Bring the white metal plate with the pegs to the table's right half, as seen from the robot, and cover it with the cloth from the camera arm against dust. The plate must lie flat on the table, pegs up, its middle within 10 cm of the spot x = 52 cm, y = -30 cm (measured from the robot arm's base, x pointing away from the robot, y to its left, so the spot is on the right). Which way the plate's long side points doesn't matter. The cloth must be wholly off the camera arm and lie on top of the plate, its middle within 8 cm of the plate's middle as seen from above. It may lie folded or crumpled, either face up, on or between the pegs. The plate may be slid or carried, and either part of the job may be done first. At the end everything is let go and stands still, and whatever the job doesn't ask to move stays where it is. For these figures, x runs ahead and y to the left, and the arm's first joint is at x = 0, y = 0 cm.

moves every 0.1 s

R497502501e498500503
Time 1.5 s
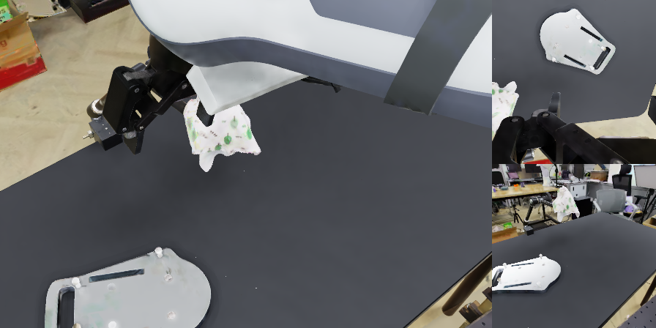C553 R479610341474597495425477438084e581542259

R490507504499502499500e492498510
R479517508498505497500e483497520
R464528513497509496500e471496533
R448540516497512494500e457497546
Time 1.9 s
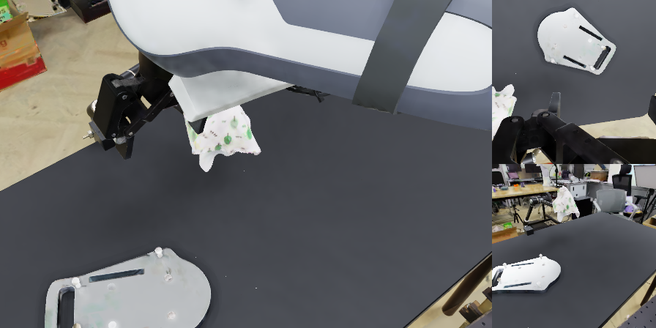C553 R475615342475597494422476442084e577542263

R436553519497514492500e444501556
R427566519497515490500e431507561
R421579516498516489500e420516562
R419590511499517489500e413526558
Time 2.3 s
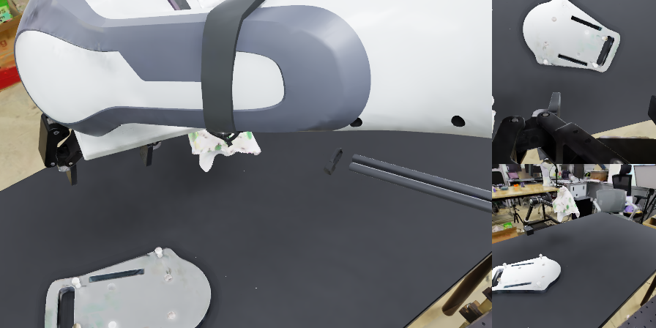C553 R456635345482598493413481455084e561544278

R419600503500517489500e409536551
R422606495501517489500e409545542
R429609489503516490500e411552532
R437607485504515491500e418557522
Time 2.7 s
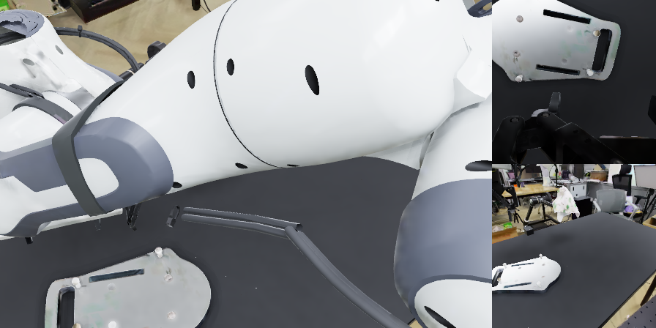C553 R434669341492599493405490470084e536555291

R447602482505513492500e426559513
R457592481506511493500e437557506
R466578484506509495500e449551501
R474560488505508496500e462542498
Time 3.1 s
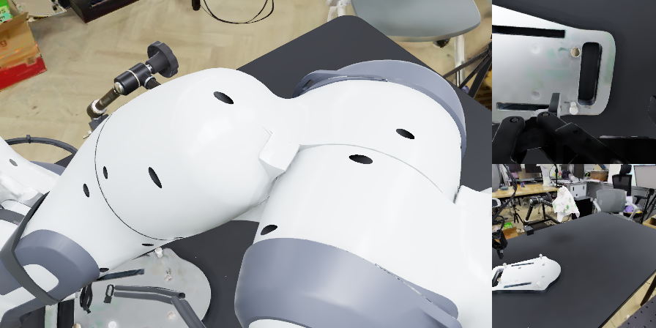C553 R422699332499600496402498480084e518571295

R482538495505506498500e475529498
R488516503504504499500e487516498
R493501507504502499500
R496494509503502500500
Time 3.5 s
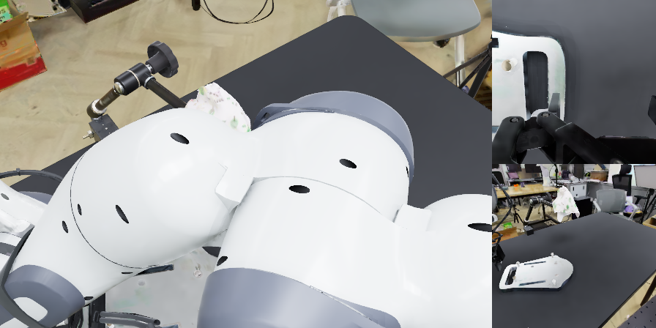C553 R419707330500600497402499483084e512577295

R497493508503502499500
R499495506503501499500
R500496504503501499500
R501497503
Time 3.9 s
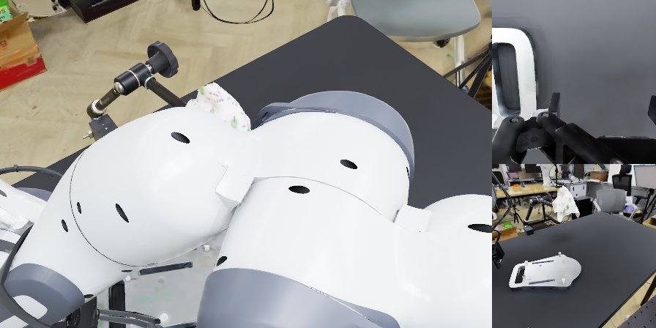C553 R418706332499600499401499483084e512577295

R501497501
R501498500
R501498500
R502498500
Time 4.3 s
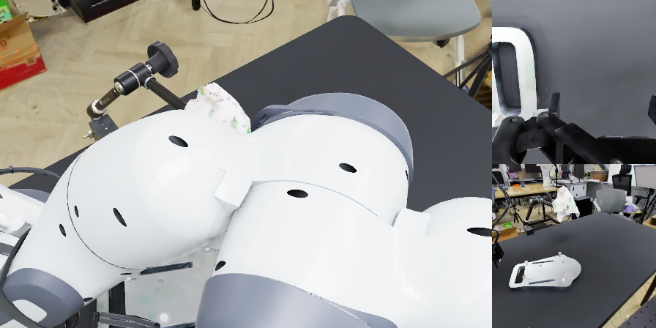C553 R418706332500600500401500484084e512577294

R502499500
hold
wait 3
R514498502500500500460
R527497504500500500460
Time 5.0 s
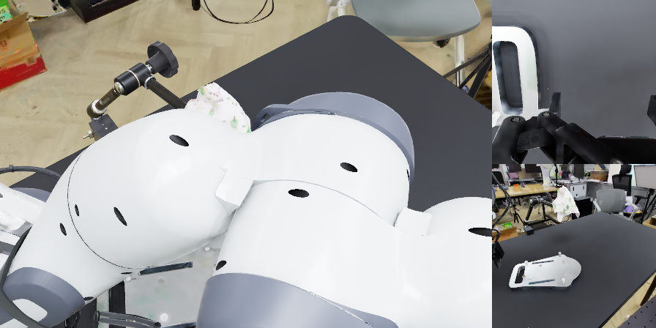C553 R419706332501600500401501484075e513576294

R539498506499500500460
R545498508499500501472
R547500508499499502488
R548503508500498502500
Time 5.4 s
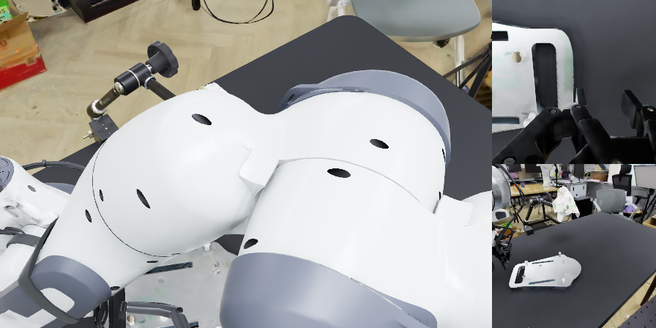C553 R431706334502600500401502486038e517571294

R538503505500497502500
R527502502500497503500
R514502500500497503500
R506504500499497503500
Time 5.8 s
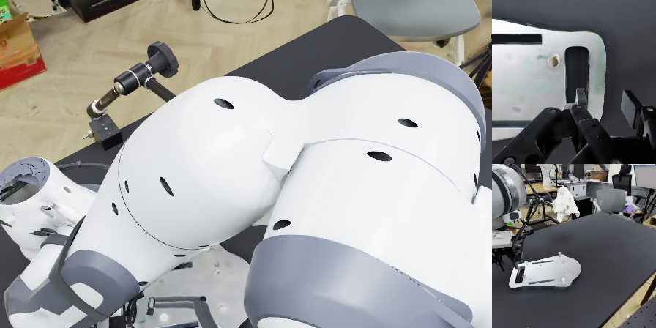C553 R439707335503600500401503487038e520568294

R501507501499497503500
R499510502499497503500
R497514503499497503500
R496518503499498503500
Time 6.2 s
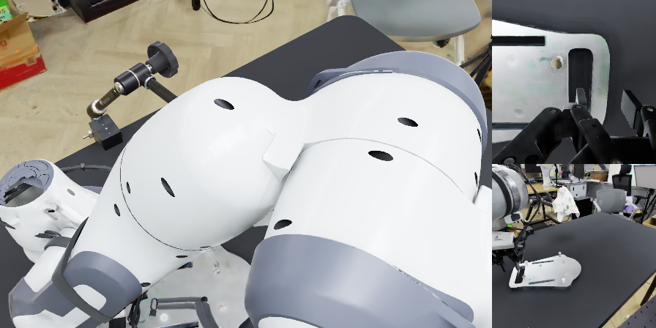C553 R440708335503600500401503486038e520568294

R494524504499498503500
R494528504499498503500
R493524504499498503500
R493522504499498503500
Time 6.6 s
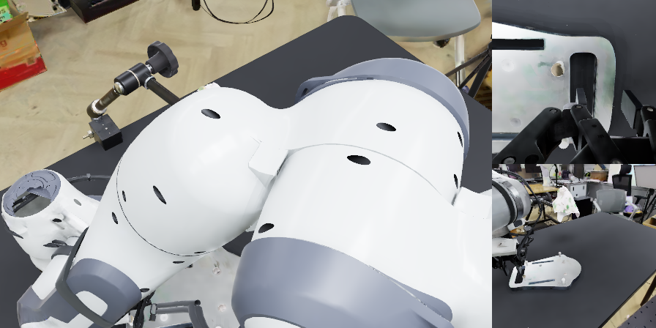C553 R441713334503600500401503486038e518570295

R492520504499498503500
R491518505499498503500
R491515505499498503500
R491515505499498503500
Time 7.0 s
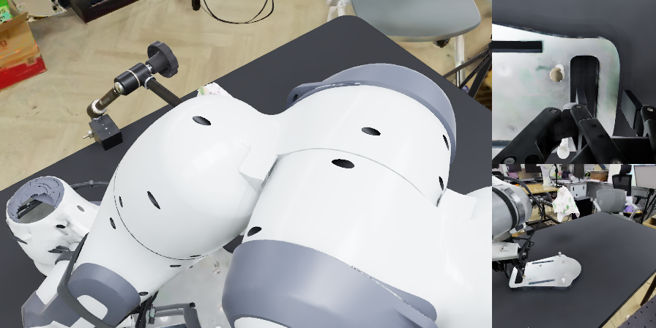C553 R441716334503600500401503486038e517572296

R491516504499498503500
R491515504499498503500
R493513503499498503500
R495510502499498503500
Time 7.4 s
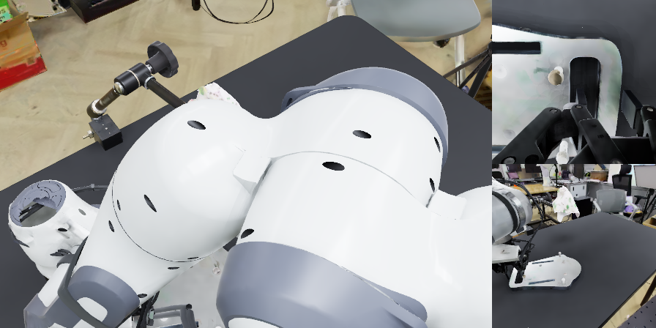C553 R441718334503600500401503486038e516573296

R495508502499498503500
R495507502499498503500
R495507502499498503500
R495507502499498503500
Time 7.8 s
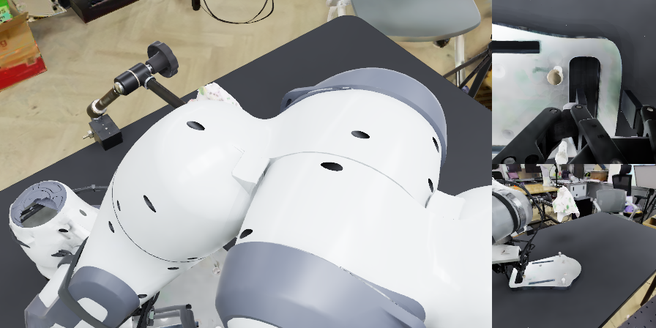C553 R440718335502600501401502485038e516573296

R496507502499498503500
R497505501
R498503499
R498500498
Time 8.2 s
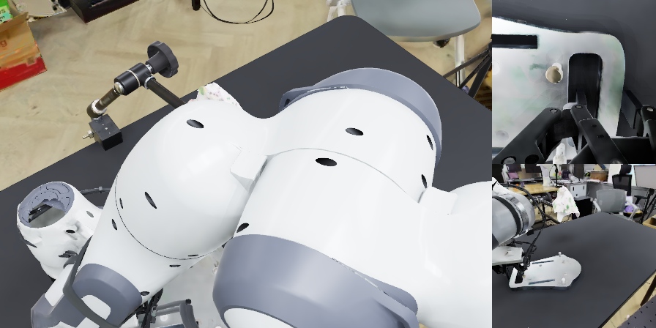C553 R440720336500600501401500484038e516574298

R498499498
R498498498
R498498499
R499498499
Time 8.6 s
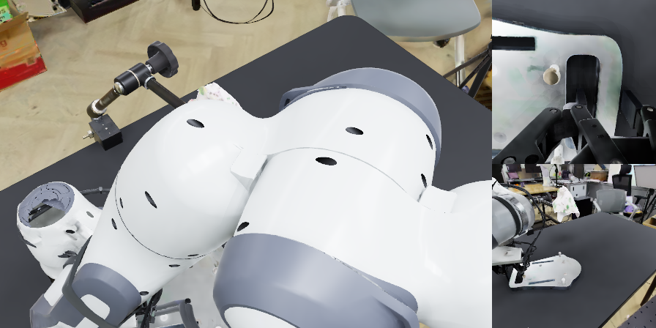C553 R440720335500600500401500484038e516574298

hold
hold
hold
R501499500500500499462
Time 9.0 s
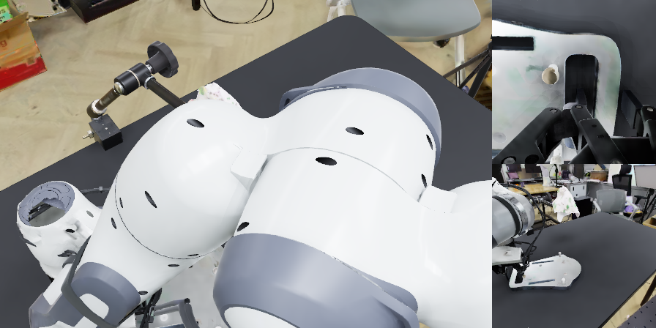C553 R439720335500600500401499484038e516574298

R501499500500500499462
R501499500500500499464
R501499499500500499479
R501499499500500499478
R501499500500500499478
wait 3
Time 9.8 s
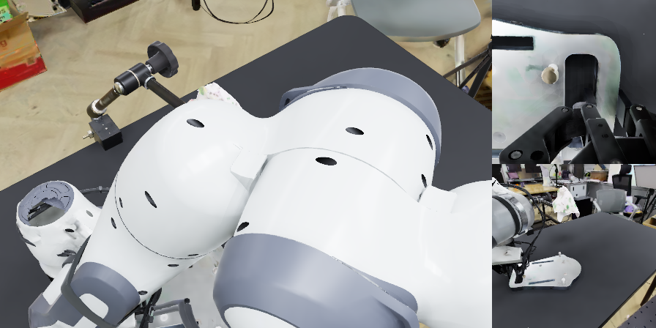C553 R439720335500600500401500484022e516574298

hold
R501481500
R500463500
R505464502
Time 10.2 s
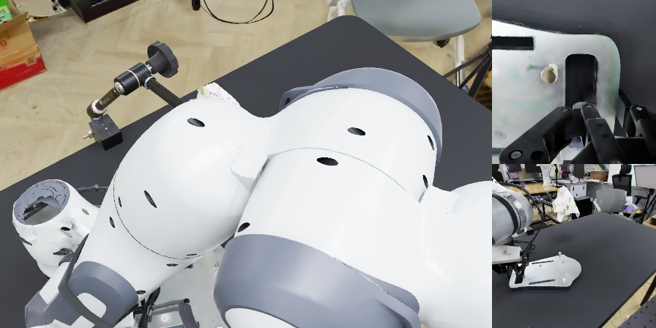C553 R440718335502600499401501484023e516574297

R509466504
R522473507501499502490
R535480508501498502490
R547483510502497502490
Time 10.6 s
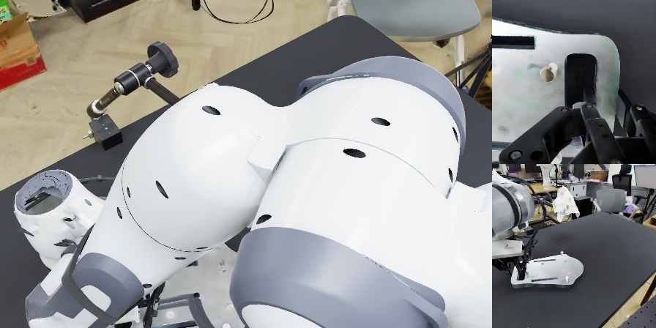C553 R444715335502600498402502483023e519570297

R555483512502496502490
R556482513502496503490
R556481512502495503490
R555481511502495503490
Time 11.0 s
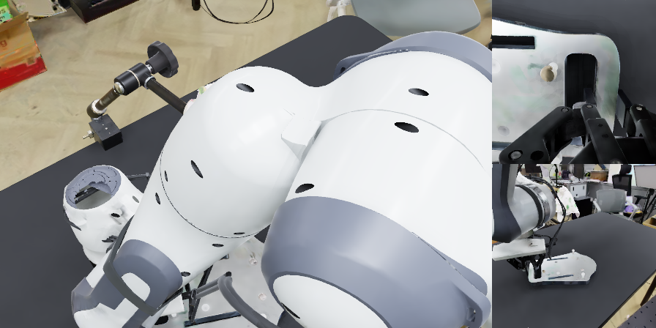C553 R459716337503600498402503479023e525565298

R553481509502495503490
R552481508502494503490
R552481508502494504490
R550481508502494504490
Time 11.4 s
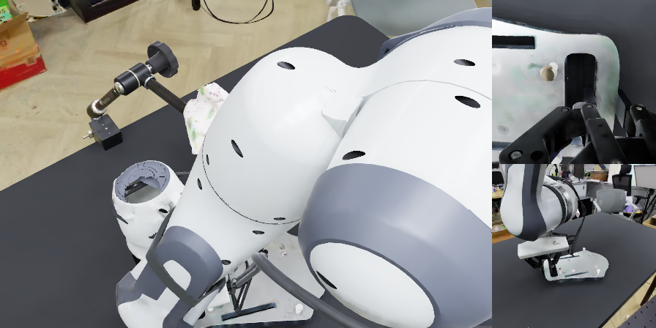C553 R474716339504600498404503474023e531561299

R551481509502493504490
R550481509502493504490
R548481509502493504490
R547481510502493504490
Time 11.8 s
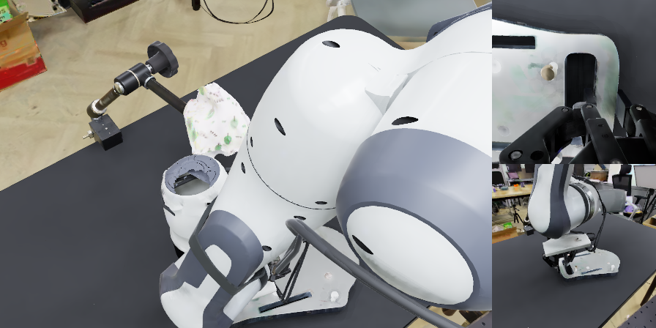C553 R489716341504600497406503467022e537558300

R547481511503493505490
R545481512503493505490
R545481514503493505490
R545481516503493504490
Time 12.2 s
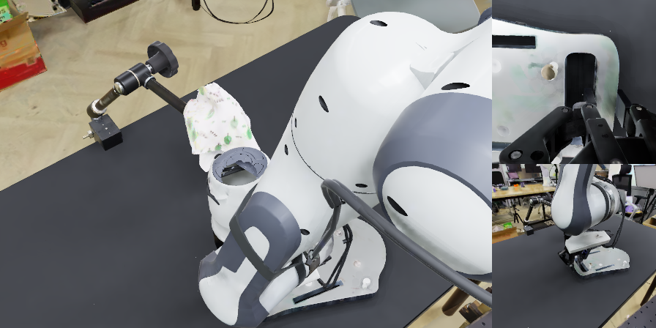C553 R503716344504600497408502461022e543555302

R543482517503493504490
R542483521504493505490
R541483523504493505490
R540484525504493505490
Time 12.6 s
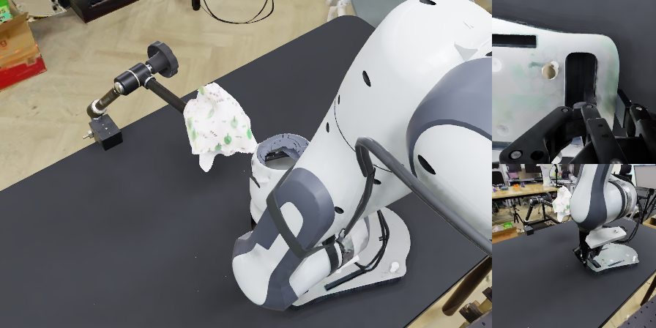C553 R516715349504600496411501455022e549554304

R538484528504494504490
R536484532505494504490
R533485533505494504490
R531485537505494504490
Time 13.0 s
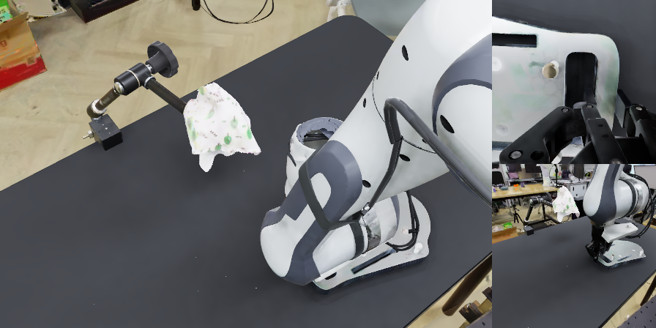C553 R528715355503600495413500450022e554554307

R529485541505494504490
R526486544505494503490
R522487549504494503490
R519489552504494502490
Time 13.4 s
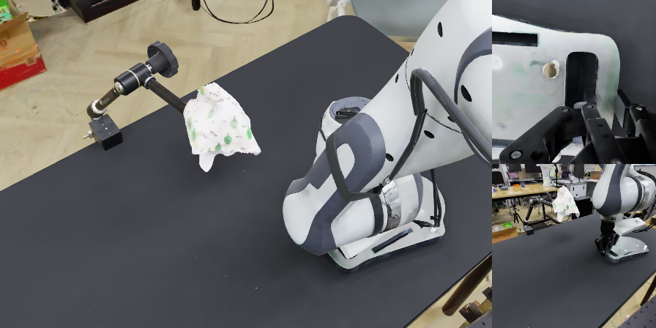C553 R538714365502600496416499446022e559554309

R516491553504494502490
R514493557504495502490
R512494559504495502490
R511494559504495502490
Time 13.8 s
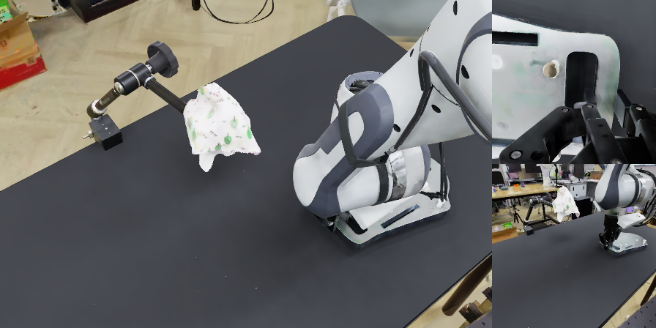C553 R544713377501600496418499443022e562556314

R510494561504496502490
R508494562504497501490
R507494561504498501490
R506494561504498501490
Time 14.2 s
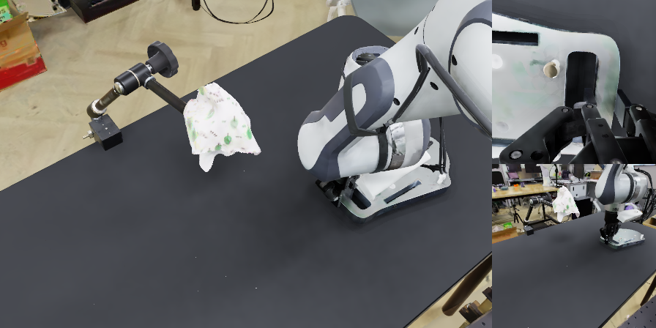C553 R547714390501600496418498442022e563560320

R506494558504498501490
R505494547504498501490
R505497538504498501490
R504499531504498500490
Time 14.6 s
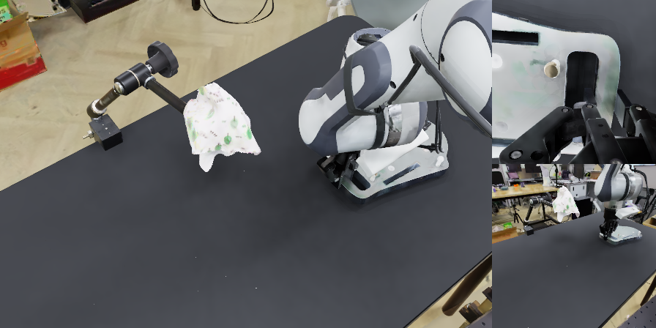C553 R548714401500600497418498442022e564564325

R503502518504498500490
R501504510504497500490
R501505504504497500490
R500505502504498500490
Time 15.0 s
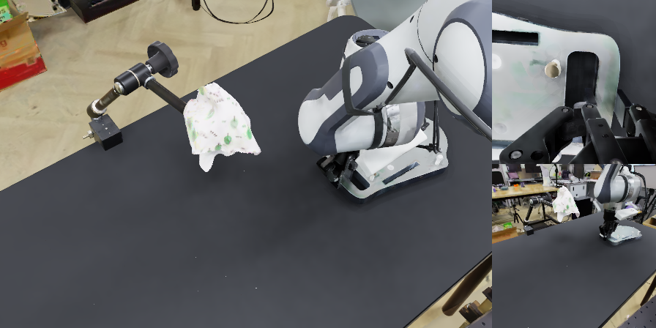C553 R549716401500600496418498442022e564566326

R500505501504498500490
R499504499504498500490
R498504498504498500490
R498503496504498500490
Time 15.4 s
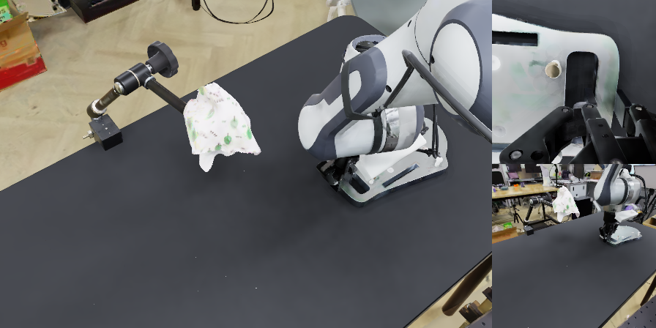C553 R549718401500600496418498442022e564567327

R498503495504498500490
R498503495504498500490
R498503495504498500490
R498503495503498500490
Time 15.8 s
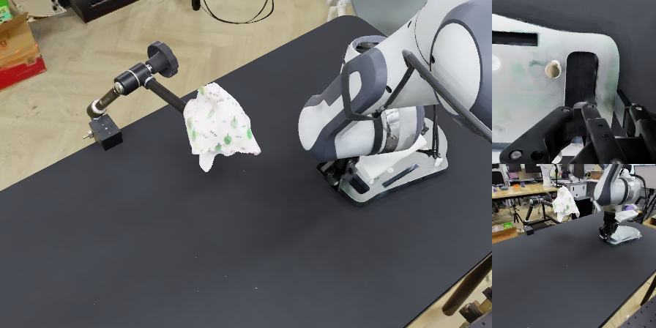C553 R549718401500600497418498442022e564567327

R498503495503498500490
R498503495503498500490
R498503495503498500490
R498503495503498500490
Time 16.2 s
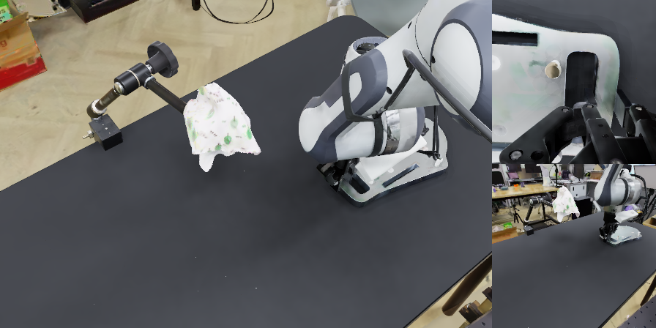C553 R549718401500600498418499442022e564566327

R498503495502498500490
R498503495
R498503495
R498503495
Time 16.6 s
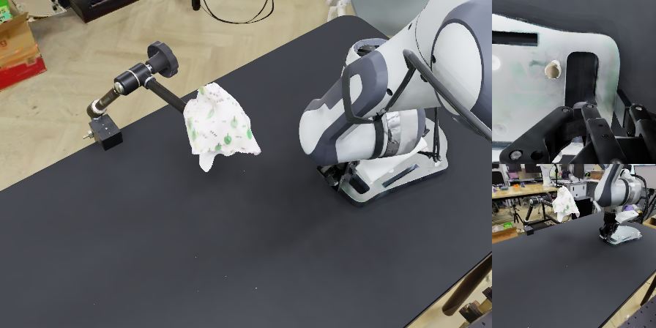C553 R549718401500600499418499442022e564566327

R499503497501498500517
R500503500501498500517
R501488497501498500517
R501473496501498500509
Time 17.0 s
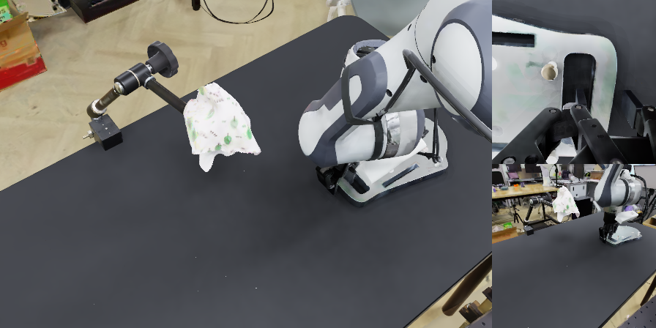C553 R548718400500600499419499441039e564565326

R501452498
R500435497
R497424496500498499529
R494421494500497499529
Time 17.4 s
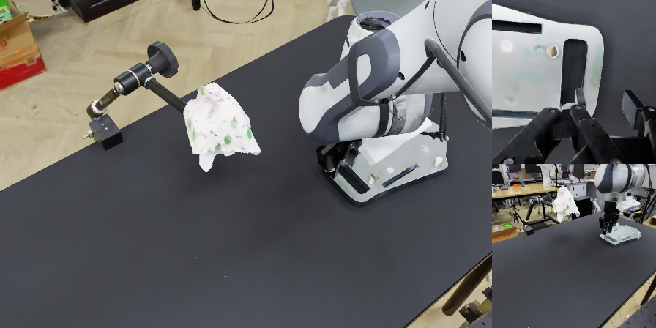C553 R546702401499600499420499440046e565558317

R489423493500496499528
R486428493501495499515
R483432493501494499500
R481435494501493499500
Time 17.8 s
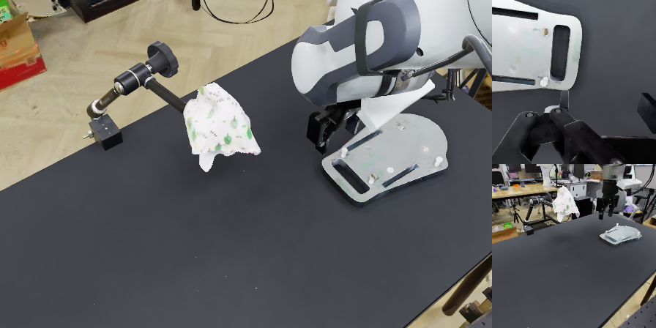C553 R540681399499600500423499436068e566550304

R478437496500492499500
R475437498500492499500
R472438501500492499500
R469439502501492499500
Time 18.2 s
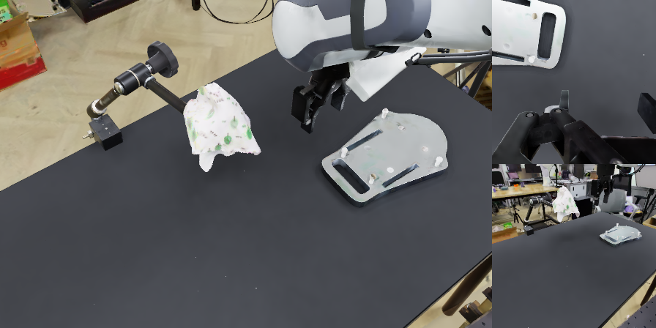C553 R531663397499600499429499430068e566546295

R466441502501492499500
R463443502501493499500
R460446502500493499500
R457448502500494499500
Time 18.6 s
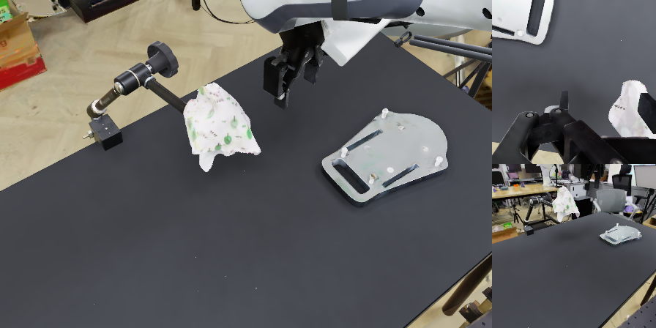C553 R518647396499600499436499424068e565545291

R453453502500496499500
R450456503501498499500
R453467504
R460478506
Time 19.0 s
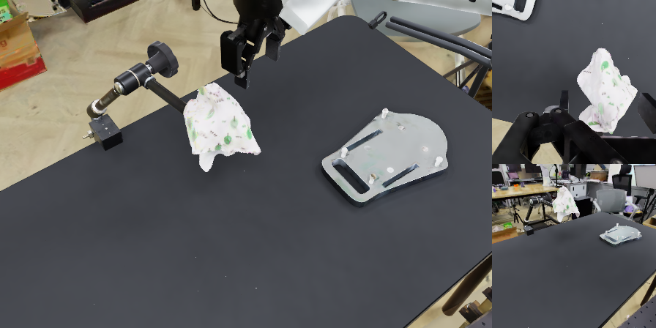C553 R503634393498600500440499420068e563545290

R468488510500503498500
R476494512500503497500
R482496514500503497500
R489497515500504497500
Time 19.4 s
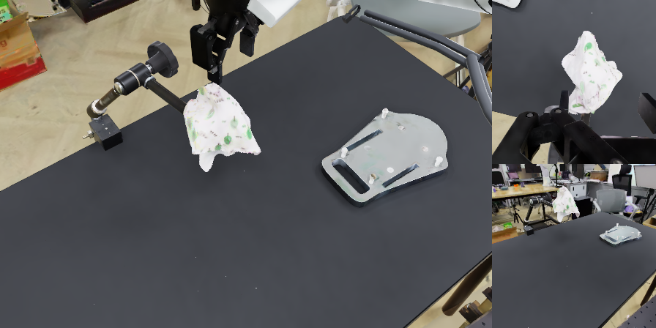C553 R495632392497600499441498419068e561546293

R492498514501504497500
R493498513501504497500
R492498512501504497500
R492498512501503497500
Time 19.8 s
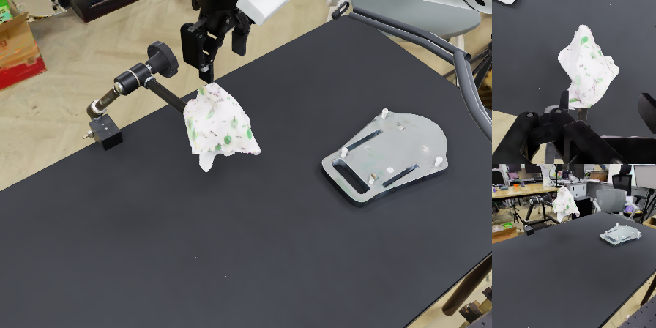C553 R492632392497600499441497420068e560547294

R492498512501503497500
R492499512502504497500
R494499513502504497500
R497499513502504497500
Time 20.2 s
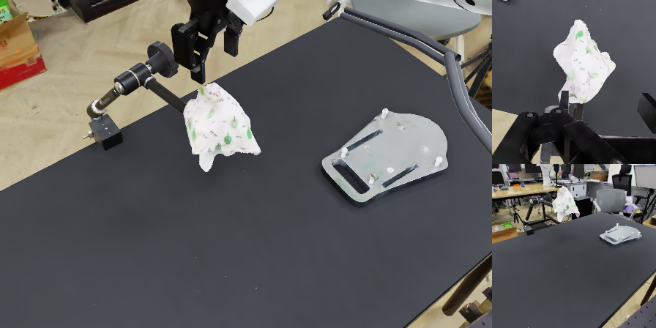C553 R489632392497600498441497420068e559547295

R499499514502503497500
R501498514502503497500
R501498514502504497500
R501499513502504497500
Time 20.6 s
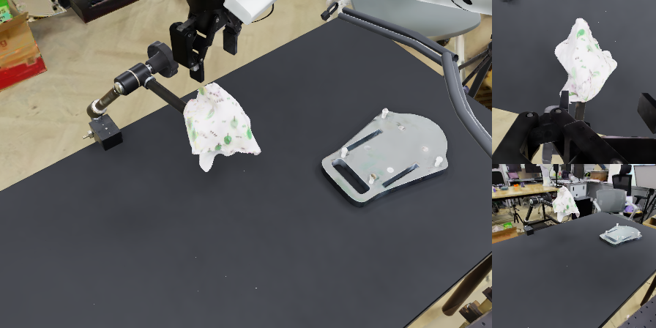C553 R489631393498600500440499420068e559548296

R501499511501503497500
R500500508
R500500505
hold
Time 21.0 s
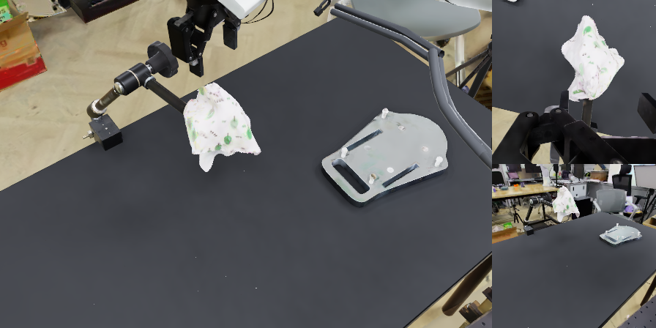C553 R489631396500600500438500421068e557549298

hold
R502499498
R502499498
R502499498
R502499498
R502499498
R502499498
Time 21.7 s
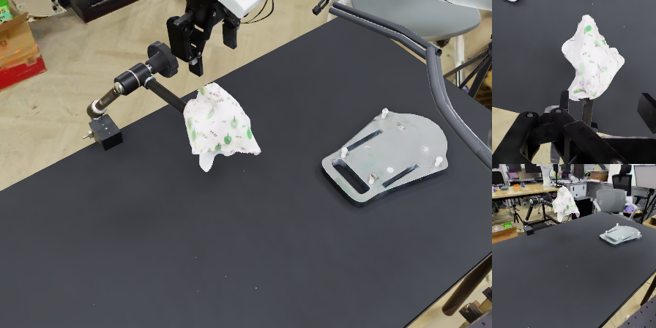C553 R489631396500600500438500422068e557549298

R502499498
R502499498
R502499498
R502499498
R502500498
R501501498
R501501498
